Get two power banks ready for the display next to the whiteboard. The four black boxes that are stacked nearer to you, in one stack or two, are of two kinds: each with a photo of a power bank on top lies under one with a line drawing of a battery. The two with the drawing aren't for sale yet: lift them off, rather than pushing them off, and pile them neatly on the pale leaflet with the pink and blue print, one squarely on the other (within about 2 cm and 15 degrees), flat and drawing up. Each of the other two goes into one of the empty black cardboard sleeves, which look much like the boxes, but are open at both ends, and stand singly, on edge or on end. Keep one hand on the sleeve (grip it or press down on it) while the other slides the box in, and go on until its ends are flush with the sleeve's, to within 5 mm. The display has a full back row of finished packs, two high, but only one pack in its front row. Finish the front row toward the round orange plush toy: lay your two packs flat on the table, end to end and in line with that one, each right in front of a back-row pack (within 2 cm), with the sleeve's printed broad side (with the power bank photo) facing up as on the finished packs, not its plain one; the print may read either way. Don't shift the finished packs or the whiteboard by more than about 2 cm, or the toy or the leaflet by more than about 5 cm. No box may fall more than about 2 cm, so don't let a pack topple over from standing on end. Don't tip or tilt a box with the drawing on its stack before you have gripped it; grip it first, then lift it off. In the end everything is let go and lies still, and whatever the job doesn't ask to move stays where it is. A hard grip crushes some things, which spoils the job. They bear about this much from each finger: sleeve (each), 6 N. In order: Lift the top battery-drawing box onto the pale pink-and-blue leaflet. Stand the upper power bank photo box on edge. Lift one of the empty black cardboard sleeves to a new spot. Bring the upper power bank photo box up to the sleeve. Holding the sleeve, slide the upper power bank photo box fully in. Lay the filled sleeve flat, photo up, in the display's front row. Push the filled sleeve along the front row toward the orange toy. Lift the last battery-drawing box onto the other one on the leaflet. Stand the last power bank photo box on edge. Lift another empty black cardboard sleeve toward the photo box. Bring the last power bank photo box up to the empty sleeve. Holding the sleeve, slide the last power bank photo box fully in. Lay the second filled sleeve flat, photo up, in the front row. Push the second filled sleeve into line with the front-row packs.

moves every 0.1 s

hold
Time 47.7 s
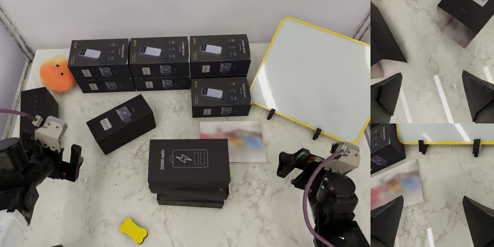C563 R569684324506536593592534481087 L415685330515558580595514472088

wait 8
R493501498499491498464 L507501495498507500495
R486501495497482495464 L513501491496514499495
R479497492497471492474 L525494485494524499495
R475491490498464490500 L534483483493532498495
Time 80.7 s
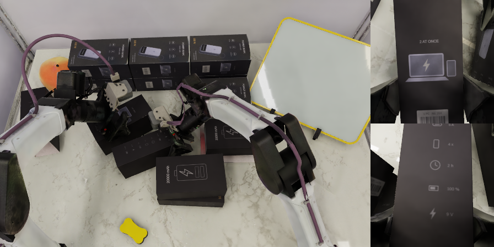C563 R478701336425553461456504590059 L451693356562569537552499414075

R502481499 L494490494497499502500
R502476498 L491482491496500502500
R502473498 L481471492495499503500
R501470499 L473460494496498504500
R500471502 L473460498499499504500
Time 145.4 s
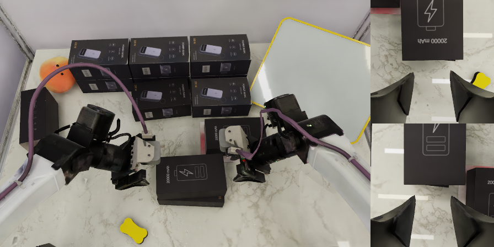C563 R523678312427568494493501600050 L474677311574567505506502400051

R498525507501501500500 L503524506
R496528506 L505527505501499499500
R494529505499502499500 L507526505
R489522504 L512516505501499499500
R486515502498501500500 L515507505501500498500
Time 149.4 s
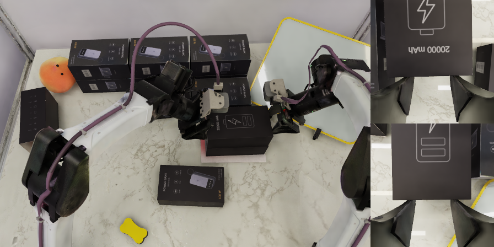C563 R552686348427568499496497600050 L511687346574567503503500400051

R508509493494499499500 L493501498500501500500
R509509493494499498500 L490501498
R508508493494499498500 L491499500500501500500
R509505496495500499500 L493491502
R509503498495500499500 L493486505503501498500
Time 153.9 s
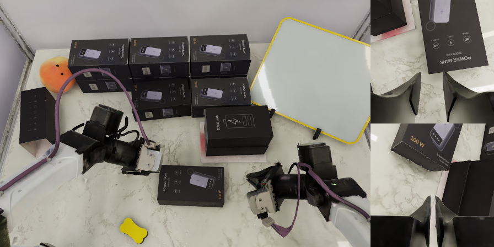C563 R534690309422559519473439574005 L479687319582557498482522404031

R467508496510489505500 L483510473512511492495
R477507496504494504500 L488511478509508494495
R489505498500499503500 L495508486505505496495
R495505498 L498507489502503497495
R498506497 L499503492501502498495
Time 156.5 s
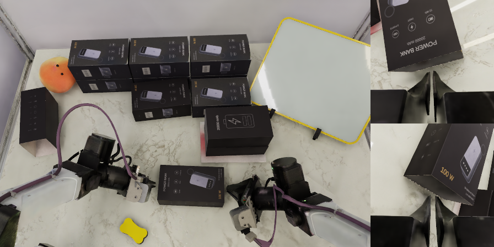C563 R522705306417554514468433567005 L475702310586551496476534409003

R488504509503501501500 L513510502499499500500
R486497507503500502500 L515503501499500499500
R485490505504498504500 L515498500500502497500
R485487504504496505500 L516495499501504496500
R484483502504494506500 L517491497501505495500
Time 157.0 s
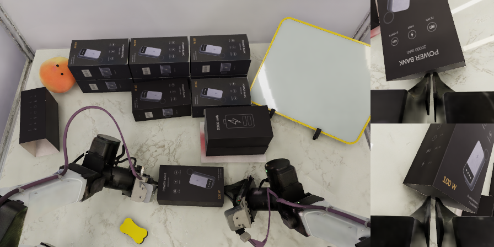C563 R519706306417553513468433567005 L478704310587550496477533408003

R483480500504493506500 L518487494500506495500
R484473501502495506500 L517479494499505495500
R484466502501496506500 L516472494498505495500
R483460504496500507500 L515467494492502495500
R482456510494504509500 L515464499488499495500
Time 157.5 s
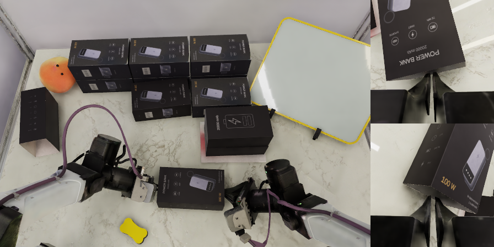C563 R519704303417555512469438572005 L478701308586551494477527406003

R480455513490508510500 L513465501483496495500
R479456513487510511500 L511468500479494495500
R476456513486511512500 L508470499477493495500
R475455514487511513500 L507470498476493494500
R473456515487512513500 L506470497475493494500
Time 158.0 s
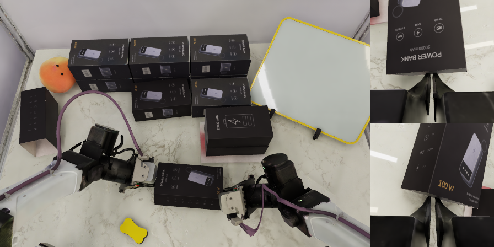C563 R517699303418555512485458589005 L476696309585552494490505401003

R472455516487513513500 L505471495474493494500
R471455517487513513500 L504473494473493494500
R470455518487514514500 L503475493472493494500
R469455518487514514500 L502477493471493494500
R468456518487514514500 L501477493470492494500
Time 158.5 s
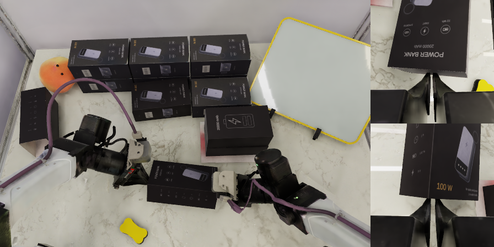C563 R513695303418555514505483598005 L472692311585553493506478403003

R467457519487514515500 L500478493470492494500
R466458520487514515500 L500478492470492494500
R466459520487515515500 L499479492470491494500
R465458522488515516500 L499480492469491495500
R465457524489516516500 L498481492469490495500
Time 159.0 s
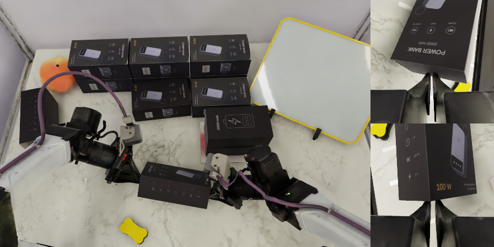C563 R508694301418555513522510597005 L468690312585553492520455413003

R464457526490517516500 L498482493468490496500
R464458526490517517500 L498484493468489496500
R464458527491517517500 L498484493468489496500
R466459528491517517500 L499485492468489496500
R466458529491517517500 L500486492468488497500
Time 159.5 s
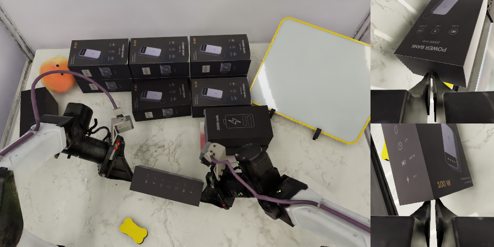C563 R502693301418556513541540582005 L462689313584553490535433435003

R467459529491518518500 L501487493468488497500
R467460528491518518500 L502487494468488497500
R468461528492518519500 L503489495468488498500
R469462529492518519500 L504490495467487498500
R471463530493517519500 L505492495469488498500
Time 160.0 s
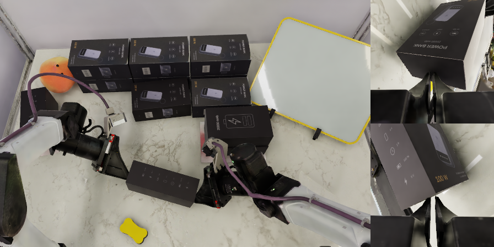C563 R500694301419556515552560561005 L459690315584553489544421458002

R472464529494516519500 L506495496470488498505
R474468529500513518500 L508499495475491498505
R475471529505510517500 L509502495480494497500
R477476529511506516500 L510505494486497497500
R478480529515504514500 L511509493489499496500
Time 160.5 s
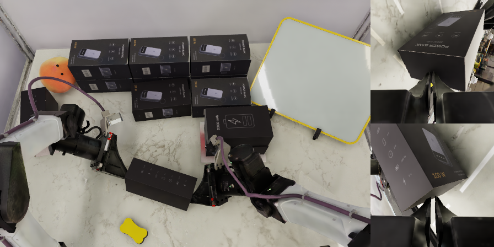C563 R498696301418555516556571541004 L457694317584553490550416477002

R480486528516503512500 L511510490489501496500
R483490527515503510500 L512511486488501496500
R488495526513505506500 L512508482487502496500
R493499525511506503500 L512504479487502496500
R500503524509508499500 L509502479487502498500
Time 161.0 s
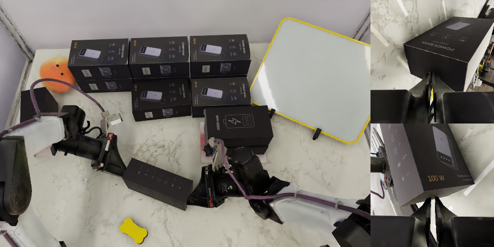C563 R495697301414549513549575544004 L456699319583555492551418476002

R504507522508508497500 L506503479487503499500
R506510521507508495500 L505503479487503500500
R509511519506508495500 L502504480488503500500
R512512518505508494500 L499503480488503501500
R513512516505508493500 L497503481488503501500
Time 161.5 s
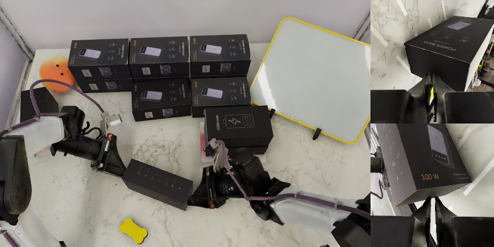C563 R496699301415550515552574543004 L456699318583554491551417477003

R513510515504506494500 L496503482489503502500
R511508513504505495500 L495503486491503502500
R511503512505504497500 L494501491493502502500
R511500512505504498500 L493500494494501501500
R510498512506504498500 L493500496495501501500
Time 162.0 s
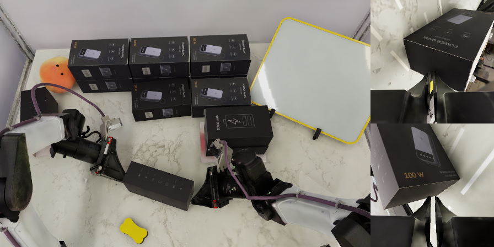C563 R499701302417554518556573540004 L455699316584553487551416481003

R507496513506503499500 L494500498496501501500
R504495512506502499500 L496500498497501501500
R504497511506502499500 L497500499497502502500
R504497511506502499500 L497500499498502502500
R503497511506502499500 L497500499498502502500
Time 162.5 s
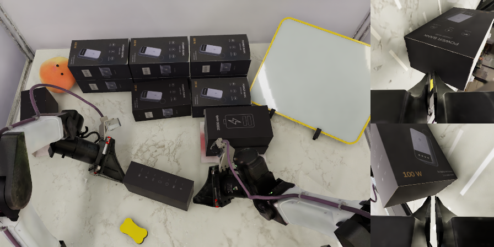C563 R500701302418554519556572541004 L455699315584553487551416482003

R503497510505502499500 L497501499498501502500
R501497508504502500500 L497501498
R500497505 L498502498
R499498503 L498501499
R499498502
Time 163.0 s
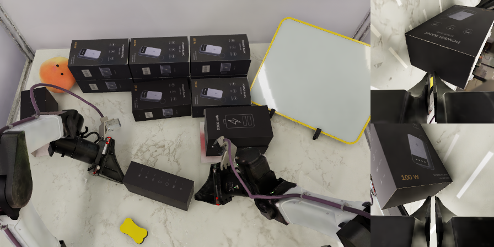C563 R501701305419554522558570542004 L454699315583554485552416483003

R499498501
R499498501
R499498501
hold
hold
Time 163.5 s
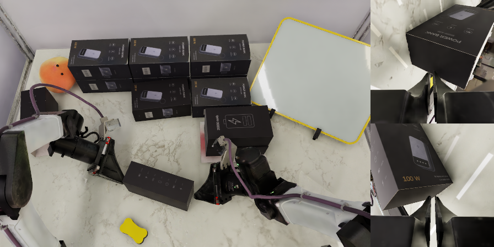C563 R501700305418553523557570543004 L454699315583554485552416483003

hold
hold
hold
R502500498501498499500 L494493499499499503540
R504500497503496499500 L487486498498497506540
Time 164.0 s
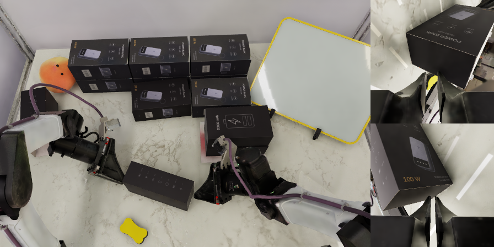C563 R501700305418553524557569544004 L453699315582555485553417484028

R507498497509494499500 L471471502501492513540
R510497496513493498500 L458456506506488519540
R511498494518490497540 L442448518513483526540
R509498495522489497540 L433448525517479531525
R506499496524488497540 L426460530517477532506
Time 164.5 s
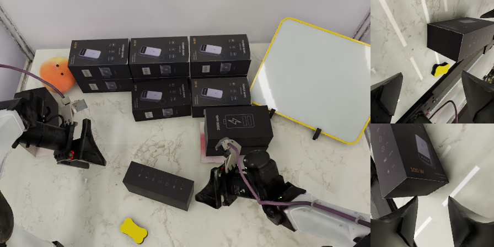C563 R504698305417549527555559560045 L434683324567574511574435482086

R504500496525488496540 L423471532516476532500
R500499496526488497538 L421480537516475532500
R498498496527488497522 L420485542517474532500
R496498496527488497500 L420487548521473534500
R494498497526488496500 L420487553524472535500
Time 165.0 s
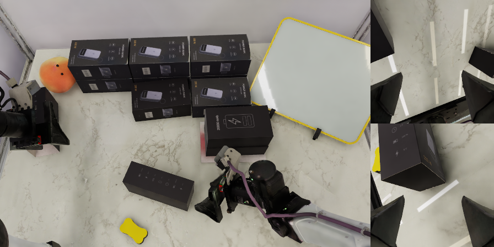C563 R505697303415544530547537580084 L406678336530587540595468498086

R493497498527489497500 L428490553526472535500
R492498498527489497500 L435495551526473534500
R492500497526489497500 L452505540521477526500
R492500498525490497500 L463508535517482520500
R491502498520492497500 L479504527512489513500
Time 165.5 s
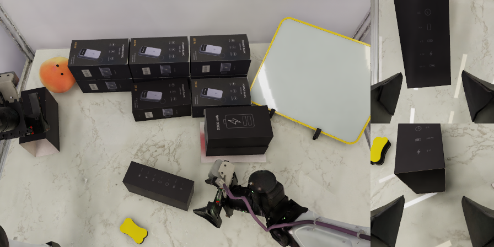C563 R503696302412537530536510593084 L388681347492581558598498518086

R492507497514494496500 L489503520508494507500
R494509496507496497500 L495503514506497504500
R496510496502497497500 L498504510504497502500
R498509496500498497500 L499502508504497502500
R499509496499499497500 L499502508504498502500
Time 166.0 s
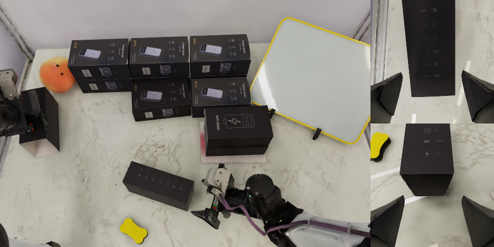C563 R501696301411535530532501595084 L387682350488579560598500519086

R499508496 L499502507504498501500
R499508496 L500502507503498501500
R499508496 L500501506503498501500
R499508496 L500500506503498501500
R499508496 L499499504
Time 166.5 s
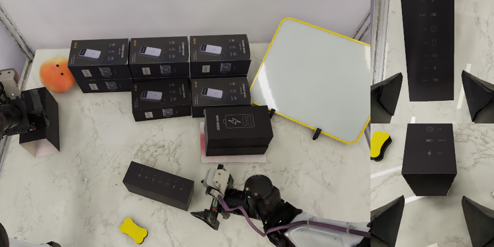C563 R501697301411536529532501595084 L387682351486577562598501521086

R500506498 L498499502
R500503499 L499498501
hold
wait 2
R498500501500500501500 L499499499
R495499502500501501500 L498499500
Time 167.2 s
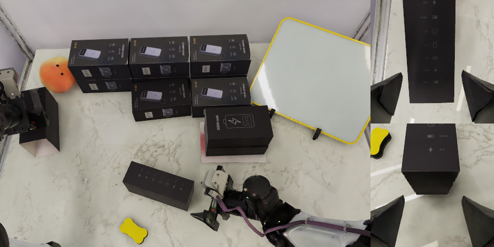C563 R501699300412538529532501595084 L387682352485577563598501522086

R491499503 L497501503501500501500
R486495505 L496504506
R482491509502502503500 L495509511
R479488513502502504500 L494514514
R473485516502502505500 L494517517
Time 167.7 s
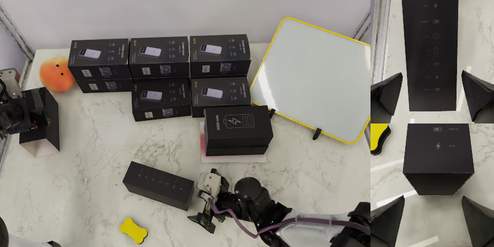C563 R498702300413542528531501595084 L386686354485577562598501522086

R469484517502502506500 L494517519
R469485516501502505500 L495515520503500501495
R471486514501502505500 L495513521503500501495
R476486513501502505500 L496509518503500501495
R481488511501501505500 L497507515502500501495
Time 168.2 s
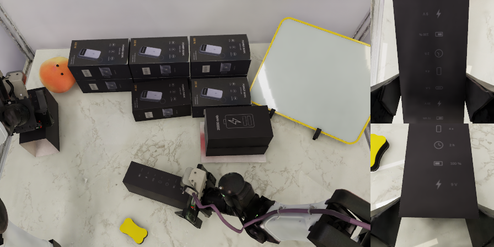C563 R490702302413542527530501595084 L384694358486578561598501522081

R485488509501501505500 L498502512502500501495
R487486508501501505500 L499499510502500501495
R488485507501501505462 L498497508502500501495
R489485507501501505462 L498496507502500501495
R491486507501501505472 L497495507502500501495
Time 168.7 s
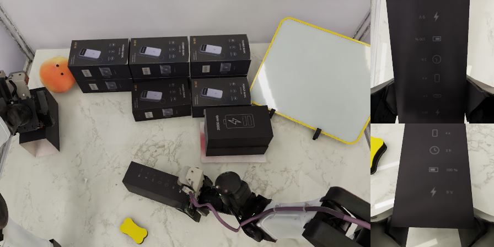C563 R489702303413542528531500595059 L385696359486578561598501522075

R491487506500501505487 L497495506502500501495
R491487506500501505488 L497495506502500501495
R491487506501500505488 L497495506502500501509
R492487505501500505490 L498495505
R494489504502500504490 L498496504501500500500
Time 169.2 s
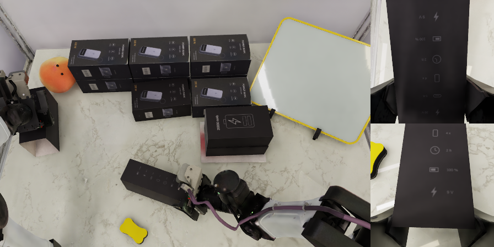C563 R487701304413541528531502595058 L385696360486578561598501522075

R497491502501500502490 L499493501
R499492500500499501490 L501490498499501500500
R501488499 L504484493498503499500
R503484498500499500490 L506477488497506499500
R503478497 L512472483496515500500
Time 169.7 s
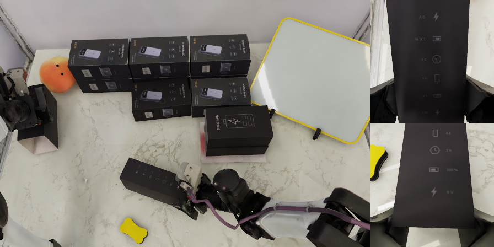C563 R487699304413541528532502595058 L384693360486578561598501521075

R501473497 L516466478496523501500
R499477498501498501490 L522466474497533502500
R500484498501497501490 L523468469497539502500
R501494498500496500490 L526476461496541502500
R501498498500495500490 L528480455494541502500
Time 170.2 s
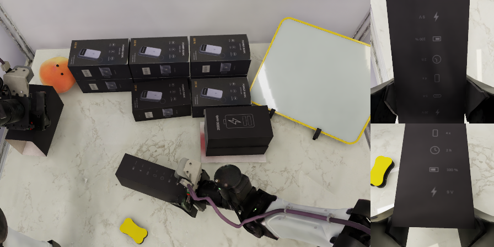C563 R486692304412538527530502595058 L390684354504580559599505487075

R500497500501494500490 L532482450494541501500
R500497503502493500490 L535482447494541501500
R500499503502492499490 L537483444495540500500
R501503503501491499490 L539485441495539500500
R501507502501491498490 L541488439494538499500
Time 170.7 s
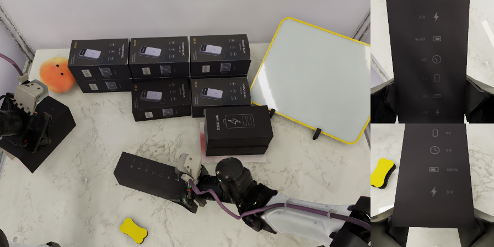C563 R485690306410536523525502597058 L398677339522584550584510447075

R501508501500490498490 L543493436492537499500
R501506501501490498490 L546499435490537499500
R501504502501490498490 L548502435489537498500
R502503502501490498490 L549503438489538498500
R502504501501490498490 L548504440489538498500
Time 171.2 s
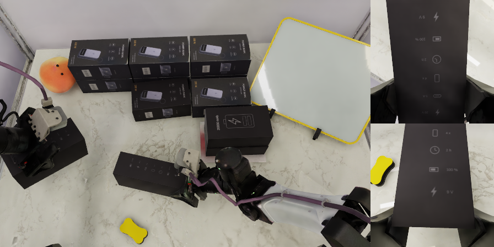C563 R485691309408536516518502598058 L410674323533588534556511418075

R503505500500491498490 L547505446489537498500
R503506499500491498490 L545507449488536498500
R503506498500492498490 L540508457489529498500
R503506499500493498490 L535509462490521498500
R502505499500495499490 L526509467491513497500
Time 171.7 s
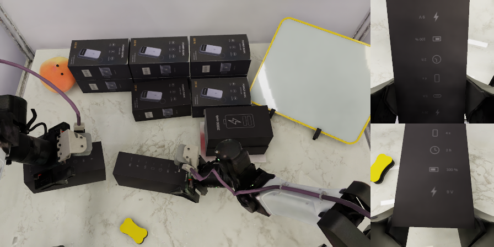C563 R485691310408536511513502599058 L423675314541590516523507403075

R502504499500496499490 L519507470493508497500
R503504498500497499490 L511505474493504497500
R503503498500497499490 L509505476493503497500
R503503498500497499490 L507504478493502497500
R502503498500497499490 L507504478493502497500
